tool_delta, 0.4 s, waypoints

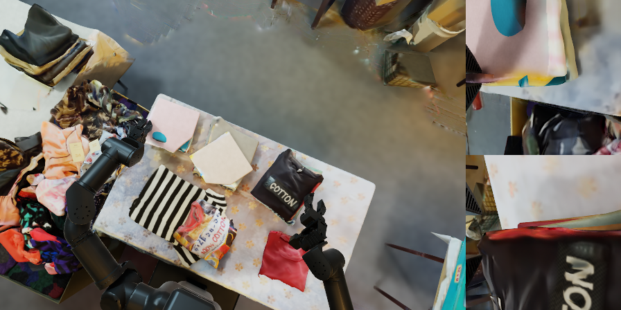R 367 1197 -31, 35 77 54, -78 -8 62, 41. L -419 1295 337, 4 79 61, -92 -21 33, 9. Camera 1389, 0 99 14, 100 0 0

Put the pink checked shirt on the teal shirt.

R500500500500500500501 L504499508500500500520
